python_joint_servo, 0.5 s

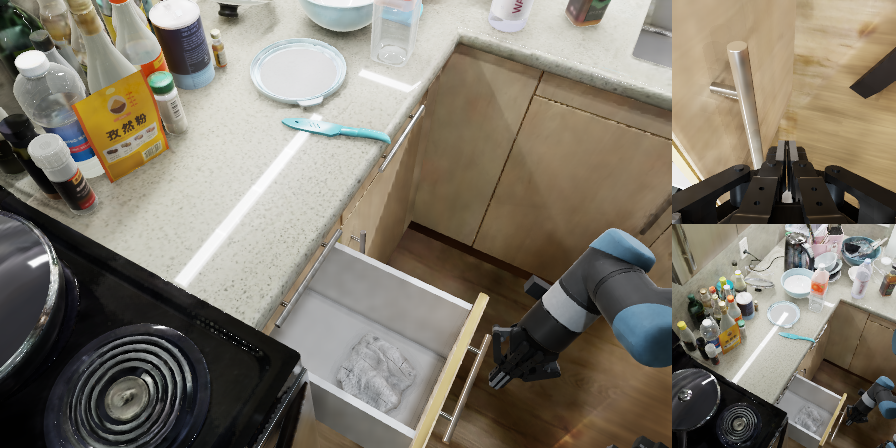R joints -215 -40 142 -167 -62 17, 346 62 -181, -3 59 -81, -86 -43 -28, 1. Camera 277 438 651, 47 -32 -82, -57 -82 0
arm.servo_j([-3.751, -0.705, 2.471, -2.907, -1.086, 0.301])
arm.gripper.move(0.001)

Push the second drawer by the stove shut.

arm.servo_j([-3.715, -0.597, 2.391, -2.939, -1.051, 0.328])
arm.gripper.move(0.000)
